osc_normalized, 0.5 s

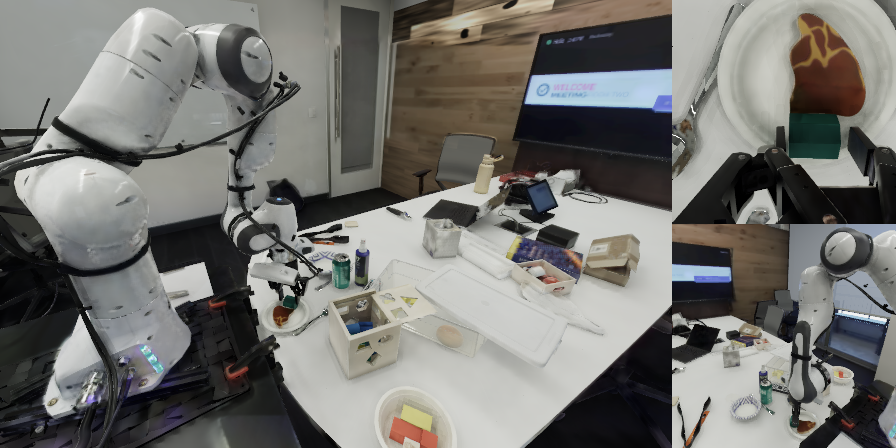R 348 149 41, 0 -1 -100, -66 75 -1, 54. Camera 126 -511 649, 46 77 -44, 86 -52 0

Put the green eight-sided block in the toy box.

[0.001, 0.001, -0.003, 0.000, 0.000, 0.000, -0.23]
